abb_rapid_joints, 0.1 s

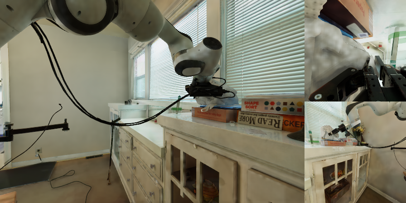R joints -23 44 28 -71 42 142 -81, 879 43 119, 58 62 -53, -73 69 1, 12. Camera 187 -447 114, 62 78 -3, 78 -62 -1
MoveAbsJ [-23.4,43.9,28.5,-70.5,41.9,141.8,-81.3], vmax, fine, tool0;
g_MoveTo 12.0;

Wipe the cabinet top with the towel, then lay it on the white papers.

MoveAbsJ [-23.6,37.7,26.3,-70.6,40.5,138.9,-75.0], vmax, fine, tool0;
g_MoveTo 0.0;
